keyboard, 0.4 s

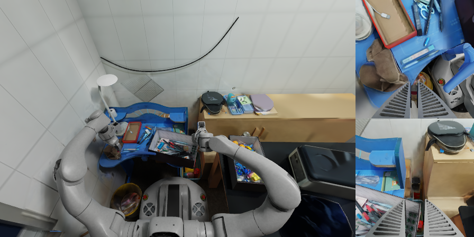R 122 836 625, 0 74 67, 100 0 -1, 38. L -436 906 564, 4 100 7, 89 -1 -45, 13. Camera 1041, -1 73 69, 100 2 0

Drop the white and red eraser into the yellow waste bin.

R> z2 L> a21 f12 s53 k5 q1 j2 x7
